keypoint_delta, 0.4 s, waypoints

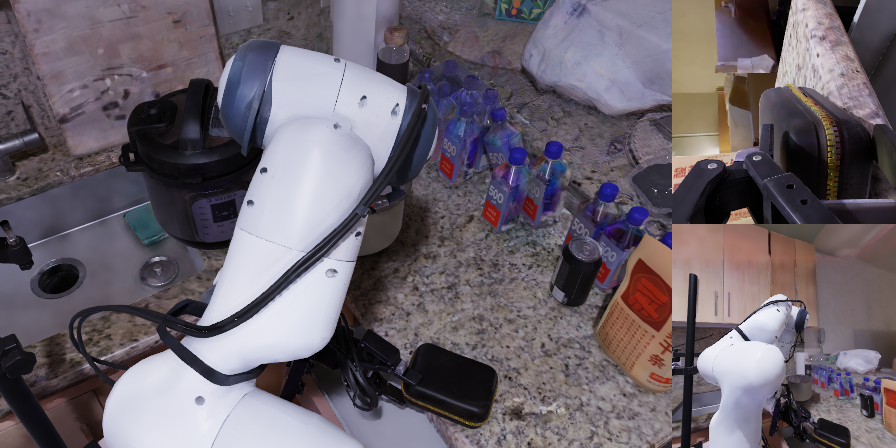R 112 887 500, 86 20 -46, -19 98 6, 63. Camera 921, 0 72 69, 100 0 0

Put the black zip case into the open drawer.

R506506501494546509514450505
